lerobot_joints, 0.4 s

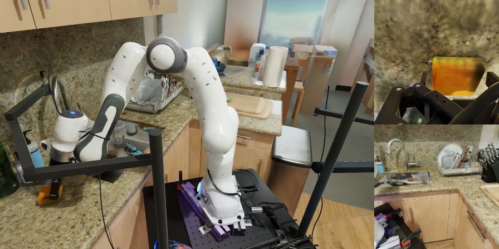R joints 58 24 21 -127 -14 172 -6, 93 639 185, -2 39 -92, -100 -6 0, 89. Camera -659 302 845, 85 -22 -49, -25 -97 1
{"j1.pos": 58.2, "j2.pos": 23.9, "j3.pos": 20.8, "j4.pos": -126.9, "j5.pos": -14.0, "j6.pos": 171.7, "j7.pos": -5.5, "grip.pos": 100}

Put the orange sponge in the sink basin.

{"j1.pos": 59.4, "j2.pos": 27.6, "j3.pos": 19.8, "j4.pos": -123.8, "j5.pos": -14.6, "j6.pos": 172.7, "j7.pos": -5.4, "grip.pos": 100}
